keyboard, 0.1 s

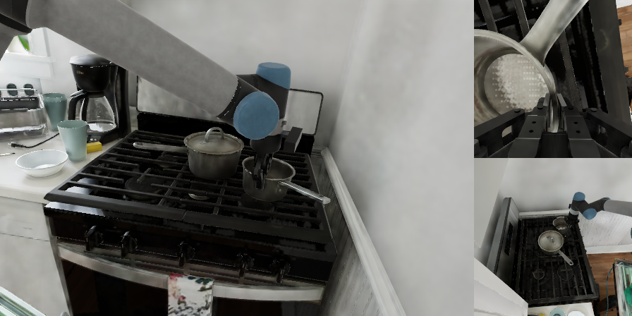R 100 366 652, 4 99 10, -36 10 -93, 7. Camera 506, 4 42 91, 99 -10 0

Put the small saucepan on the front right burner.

> r1 x6
